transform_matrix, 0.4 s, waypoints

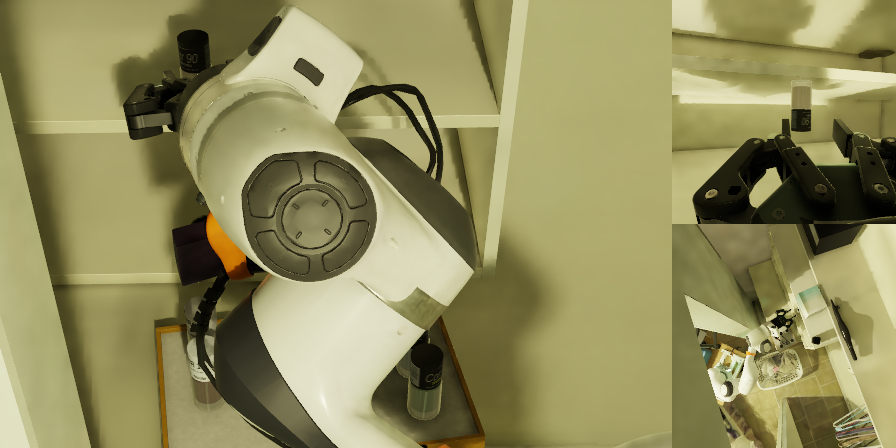R 782 -347 1060, 86 -41 -30, 42 91 -1, 47. Camera 169 65 1504, 57 -52 -63, -68 -74 -1
matrix: -0.278 0.425 0.861 0.782 0.122 0.905 -0.407 -0.347 -0.953 -0.009 -0.304 1.060; gripper: 0.047

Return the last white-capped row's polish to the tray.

matrix: -0.297 0.434 0.850 0.835 0.143 0.901 -0.410 -0.378 -0.944 -0.001 -0.330 1.053
